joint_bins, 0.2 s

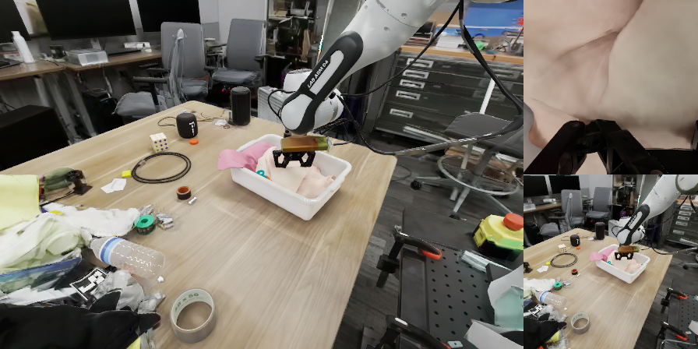R joints -24 44 0 -106 -4 148 35, 573 -247 36, -2 0 -100, 83 55 -1, 52. Camera 330 436 540, 38 -72 -58, -87 -48 2

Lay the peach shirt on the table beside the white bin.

129 128 127 128 128 127 129 36
